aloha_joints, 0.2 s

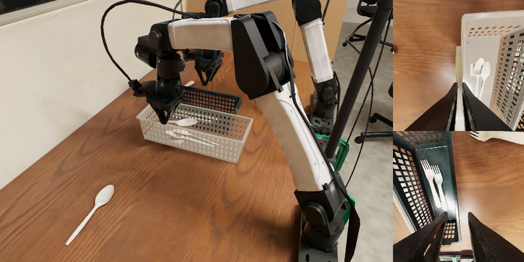R joints 12 116 101 -70 1 17, 401 -173 125, 8 1 -100, -11 -99 -2, 38. L joints -24 128 118 -71 -3 -20, 437 83 112, 14 1 -99, -4 -100 -1, 9. Camera 120 633 540, 30 -74 -60, -93 -37 0
[-0.412, 2.237, 2.052, -1.243, -0.054, -0.350, 0.10, 0.209, 2.017, 1.766, -1.224, 0.013, 0.296, 0.42]

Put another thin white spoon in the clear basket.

[-0.512, 2.237, 2.060, -1.218, -0.080, -0.501, 0.00, 0.021, 1.856, 1.571, -1.174, 0.028, 0.218, 0.43]
